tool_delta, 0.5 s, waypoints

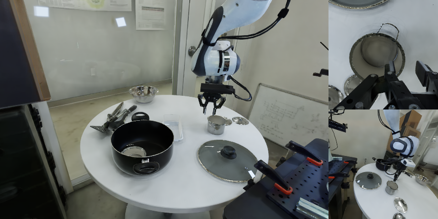R 239 416 794, 0 100 0, -97 0 23, 37. Camera 515, 1 45 89, 100 -3 0

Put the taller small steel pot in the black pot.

R497500543500500499499
